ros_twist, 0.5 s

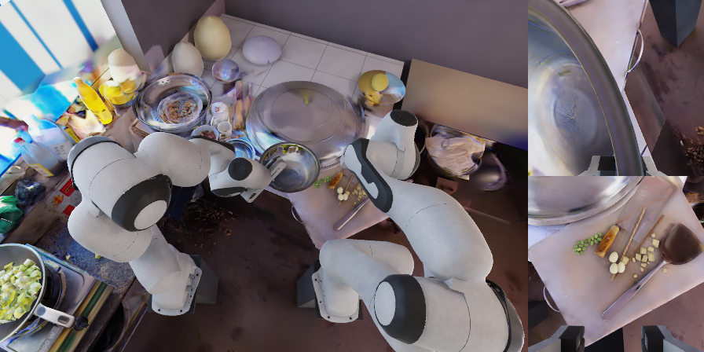R 312 -365 315, 0 1 -100, -4 -100 -1, 38. L 313 -33 199, 32 -33 -89, -61 65 -46, 8. Camera -176 -14 1142, 48 0 -88, 4 -100 2

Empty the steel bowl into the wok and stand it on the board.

right_twist: {linear: {x: 0.000, y: 0.000, z: 0.000}, angular: {x: 0.00, y: 0.00, z: 0.00}}
right_gripper: {position: 0.040}
left_twist: {linear: {x: -0.102, y: -0.157, z: -0.115}, angular: {x: 0.00, y: 0.01, z: -0.39}}
left_gripper: {position: 0.000}
